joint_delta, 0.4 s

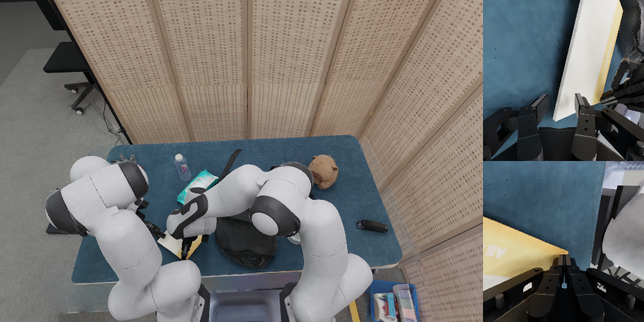R joints 30 32 31 -127 37 146 73, 170 254 29, -52 27 -81, -85 -3 53, 1. L joints 19 20 20 -142 -29 115 40, 261 375 28, -28 -66 -70, -27 -65 71, 36. Camera -115 -6 1145, 57 1 -82, 0 -100 -2

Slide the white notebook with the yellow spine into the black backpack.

R507514494510494509501499 L497497499492494486504501
